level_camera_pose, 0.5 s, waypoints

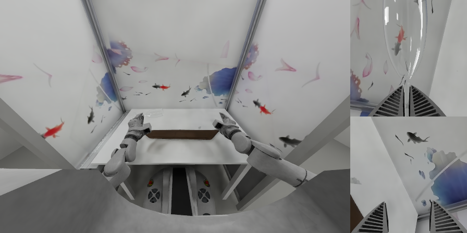R 310 416 590, 4 25 97, 41 -89 21, 78. L -246 385 601, -6 1 100, 20 98 0, 9. Base. Camera 577, 0 55 83, 100 1 0
R578604397504525597541411521078 L438596400494501600520598500009 B500500500

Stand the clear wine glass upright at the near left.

R582607395512534593581443511080 L415602386484504599566574508003
